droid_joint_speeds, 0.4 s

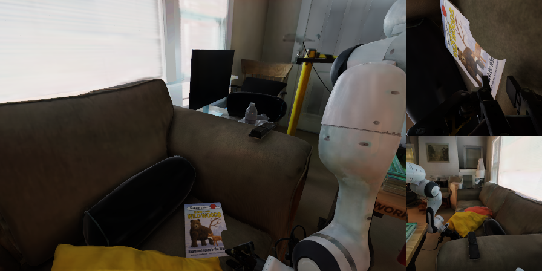R joints 60 94 11 -71 -98 108 88, 369 424 185, 85 -28 -45, -34 37 -87, 27. Camera 235 795 756, 49 -77 -41, -84 -54 1

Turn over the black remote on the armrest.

[0.00, -0.60, -0.05, -0.65, 0.11, 0.04, 0.06, 0.70]
